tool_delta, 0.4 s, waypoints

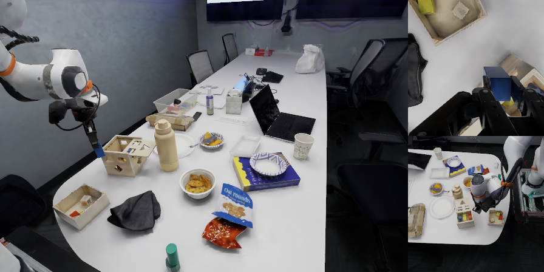R -448 424 647, -6 100 -2, -54 -2 84, 28. Camera 649, -2 53 85, 100 4 0

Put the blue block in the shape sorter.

R458568491498504561472
